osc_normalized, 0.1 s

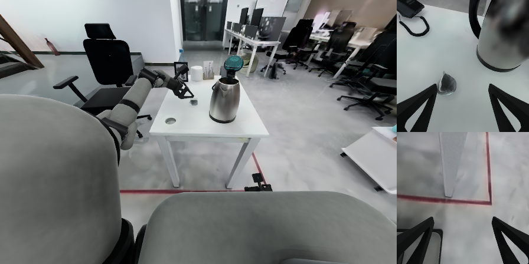R 311 -279 -287, 67 -13 -73, 4 -98 21, 89. L 685 95 112, 29 -77 -56, -94 -35 -1, 79. Base. Camera 65 57 418, 71 -2 -71, -1 -100 1

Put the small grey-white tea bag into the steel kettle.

[0.000, 0.000, 0.000, 0.000, 0.000, 0.000, -0.98, 0.000, 0.000, 0.000, 0.000, 0.000, 0.000, -0.79, 0.031, 0.000, 0.000]
